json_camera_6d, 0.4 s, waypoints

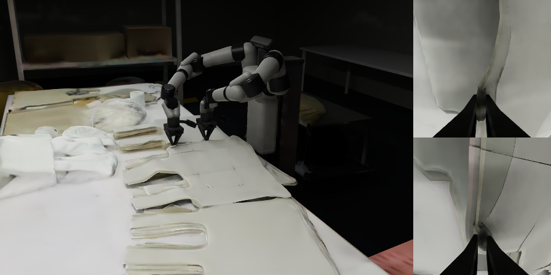R -153 32 1956, -1 94 34, 42 31 -85, 8. L -2 3 2023, -1 94 35, 44 32 -84, 8. Camera 820, 0 -94 -34
{"right": {"position": [-0.153, 0.032, 1.956], "rotation": [0.908, -0.134, 0.397, 0.419, 0.313, -0.853], "gripper": 0.008}, "left": {"position": [-0.002, 0.003, 2.023], "rotation": [0.898, -0.148, 0.414, 0.439, 0.318, -0.840], "gripper": 0.008}}

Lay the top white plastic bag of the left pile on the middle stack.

{"right": {"position": [-0.177, 0.038, 2.032], "rotation": [0.874, -0.156, 0.460, 0.486, 0.308, -0.818], "gripper": 0.000}, "left": {"position": [-0.031, 0.012, 2.109], "rotation": [0.863, -0.175, 0.474, 0.505, 0.304, -0.807], "gripper": 0.000}}
